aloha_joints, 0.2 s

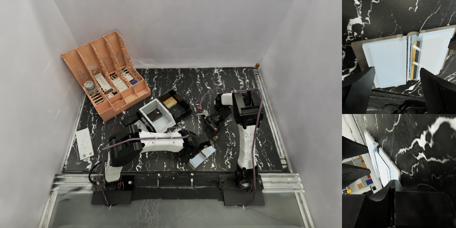R joints 7 132 78 -75 -50 -48, 227 -162 13, -50 70 -51, 32 -40 -86, 0. L joints -73 112 76 -43 -17 -110, 139 -86 34, 34 -9 -94, 59 -76 29, 70. Camera -182 10 962, 51 1 -86, 0 -100 -2
[-1.271, 1.952, 1.330, -0.743, -0.304, -1.916, 0.77, 0.124, 2.303, 1.358, -1.301, -0.869, -0.832, 0.00]

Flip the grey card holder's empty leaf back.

[-1.274, 1.929, 1.335, -0.736, -0.326, -1.932, 0.76, 0.124, 2.303, 1.354, -1.276, -0.861, -0.839, 0.00]
